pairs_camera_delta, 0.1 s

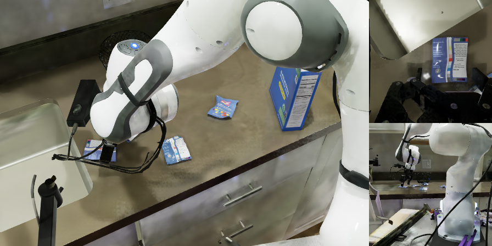R -201 69 1023, -30 64 71, 5 -73 68, 88. Camera 824, 0 -67 -74

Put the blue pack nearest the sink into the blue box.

position x=-12 y=+6 z=+16 rotation rx=+0.9 ry=+0.4 rz=+1.2 grip=-10
